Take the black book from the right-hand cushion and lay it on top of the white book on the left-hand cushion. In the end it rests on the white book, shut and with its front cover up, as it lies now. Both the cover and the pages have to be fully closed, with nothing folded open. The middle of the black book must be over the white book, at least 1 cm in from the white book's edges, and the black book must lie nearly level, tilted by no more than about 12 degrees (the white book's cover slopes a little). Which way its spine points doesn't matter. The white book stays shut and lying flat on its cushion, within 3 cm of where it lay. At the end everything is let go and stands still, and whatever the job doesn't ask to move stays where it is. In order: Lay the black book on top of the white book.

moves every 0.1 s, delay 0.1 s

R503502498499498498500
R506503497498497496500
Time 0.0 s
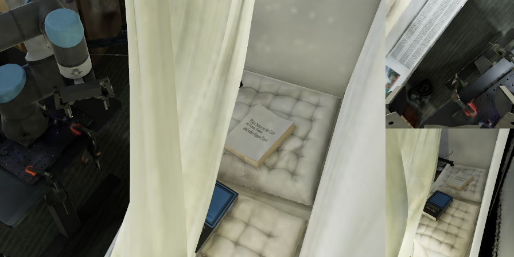C554 R433749445501600499404501471085

R511506494496494493500
R515509491495492490500
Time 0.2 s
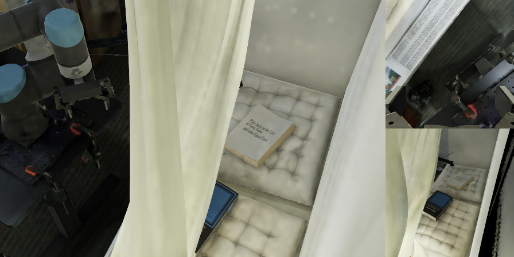C554 R434749444503600498405502470085

R523514487493488485500
R529518483491485480500
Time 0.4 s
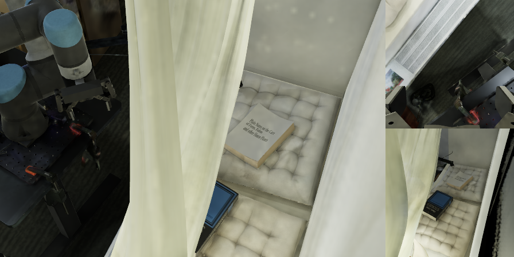C554 R435750443506600496406505467085

R535521481489482477500
R538522479488480475500
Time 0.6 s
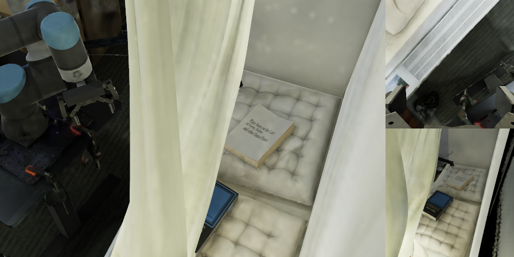C554 R438751441514599493408510462085

R539523478487479474500
R540523478487478473500
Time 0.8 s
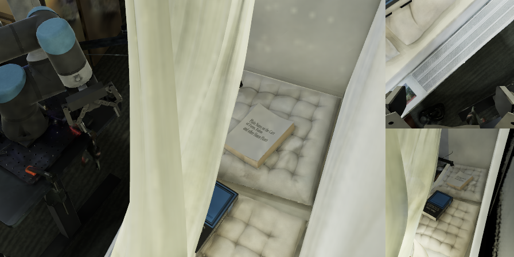C554 R443754438525596489413517454085

R540523478487478473500
R540523478487478473500
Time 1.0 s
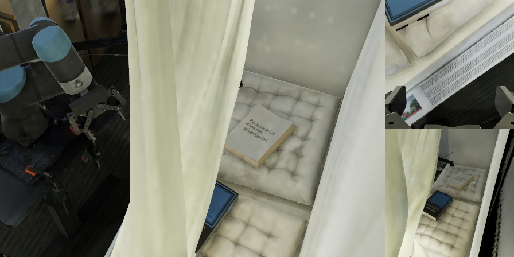C554 R448756435536592486420523445085

R539523479487479474500
R538523480487480474500
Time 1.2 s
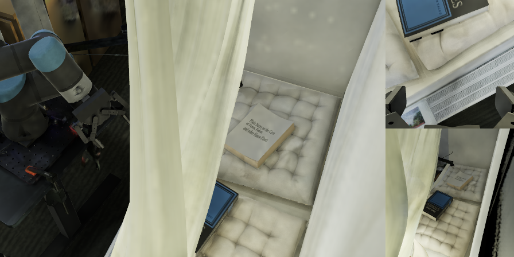C554 R453759432547587485428528436085

R532520483489483478500
R526517487491485481500
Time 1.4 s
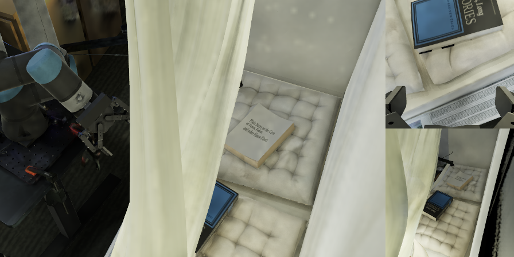C554 R457761429558580484437531429085

R517512492494490487500
R510509496497493492500
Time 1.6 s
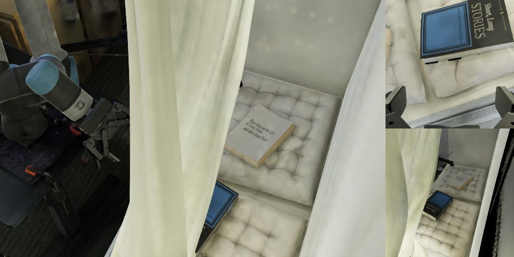C554 R461763427565574485445533423085

R505506498498496496500
R502504500
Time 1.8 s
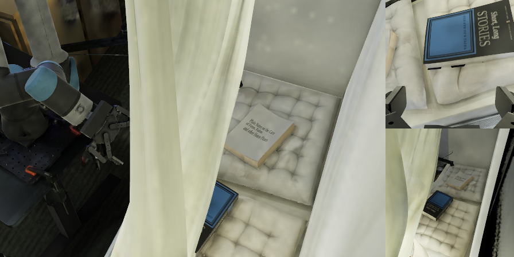C554 R462764426568571485448533421085

R501503501
R500503501
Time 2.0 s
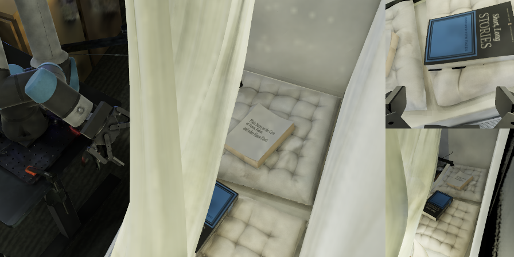C554 R463764426569571485450533420085

R500503501
R500502501
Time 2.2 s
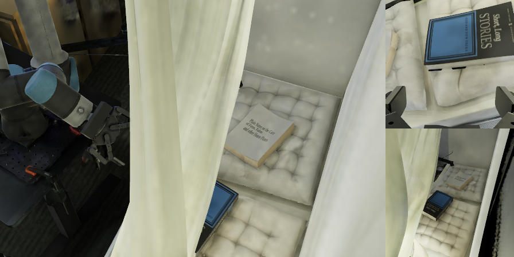C554 R463765426569571486450533420085

hold
hold
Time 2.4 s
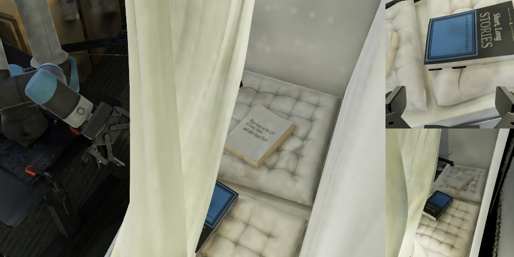C554 R463765426569571486450533420085

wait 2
R504502497
R509505493499501501500
R517510487497501502500
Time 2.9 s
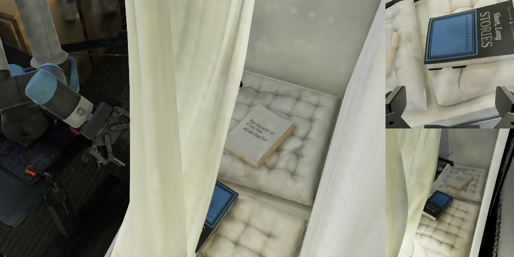C554 R463765426569571486450533420085

R525514481495501503500
R537520472493501504500
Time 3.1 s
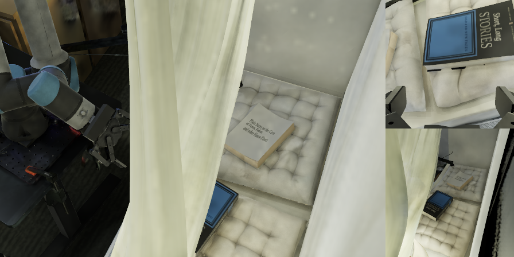C554 R464766425569571485450533420085

R547526465491501505500
R555531459489502505500
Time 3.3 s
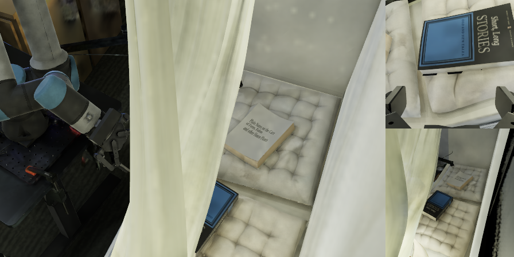C554 R468769422568572484449530419085

R561534455488502506500
R564536453488502506500
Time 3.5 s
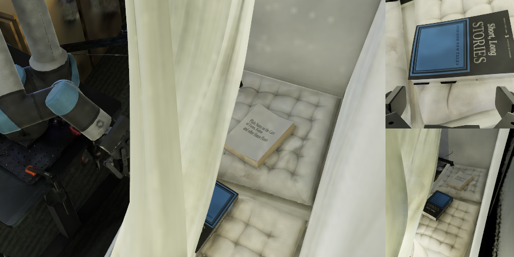C554 R474772417566573480448525419085

R565536453488502506500
R566537452488502506500
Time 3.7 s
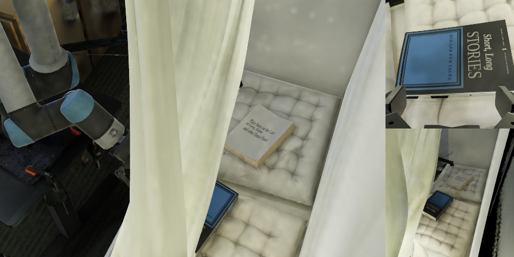C554 R481777411564574477446520418085

R566537452488502506500
R563535454488502506500
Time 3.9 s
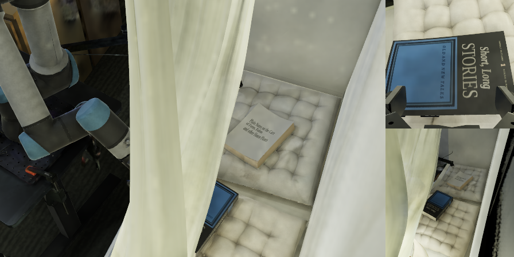C554 R488781405561574473445515418085

R560534456489502506500
R551528463490501505500
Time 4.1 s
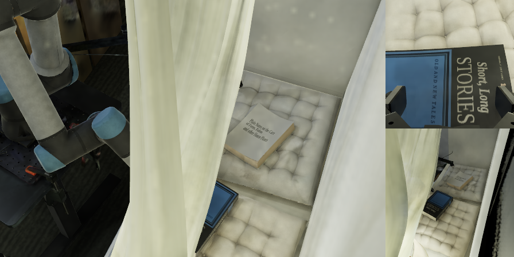C554 R496786399559574469444510417085

R542523470492501504500
R529516479494501503500
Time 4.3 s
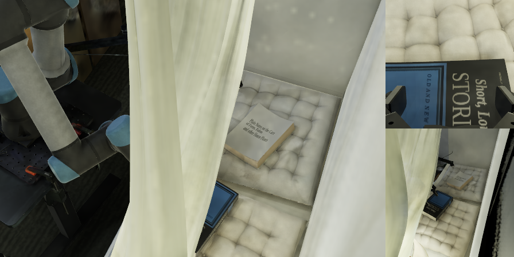C554 R502789394557575466444505417085

R519509487496501502500
R511504492
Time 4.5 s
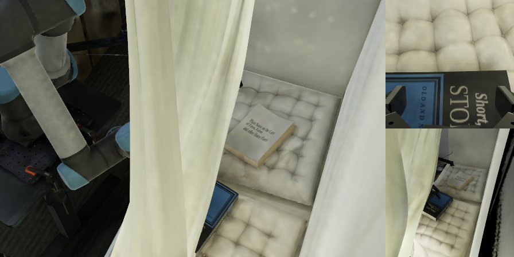C554 R506792391556575464443502418085

R506501496
R503500497
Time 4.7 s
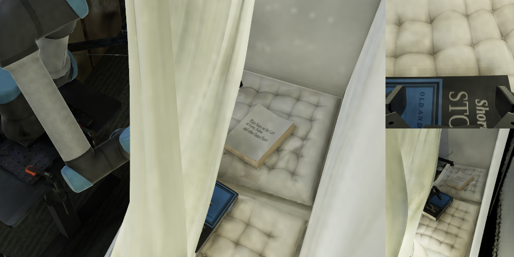C554 R507793390555575463443501418085

R502499498
R501499499
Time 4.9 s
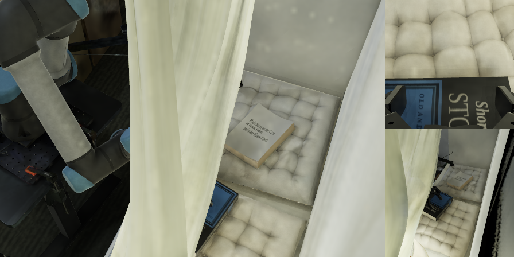C554 R507793390555575462443501418085

hold
hold
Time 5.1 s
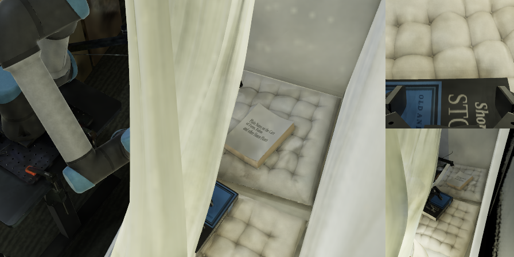C554 R508793390555574462443500418085

hold
hold
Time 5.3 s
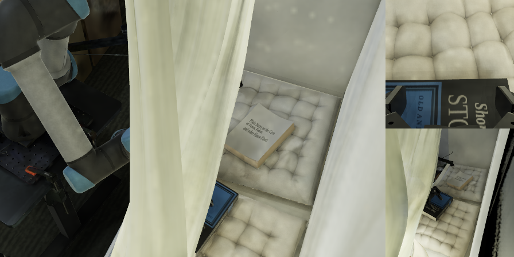C554 R508793390555574462443500418085

hold
R510507494
R519515488
R530524481
R538530476
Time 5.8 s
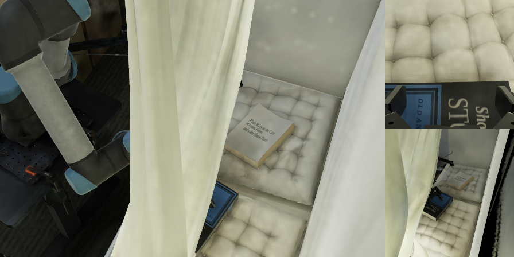C554 R509794388555574462443500418085

R538532476
R536532478
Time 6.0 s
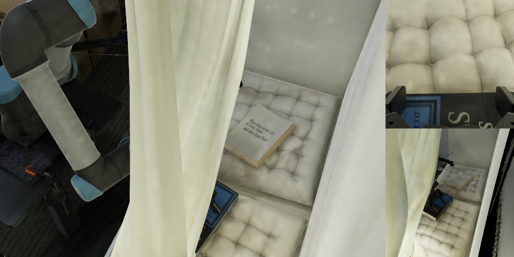C554 R514797385555574462443500418085

R522527484500502500500
R509522490500504500500
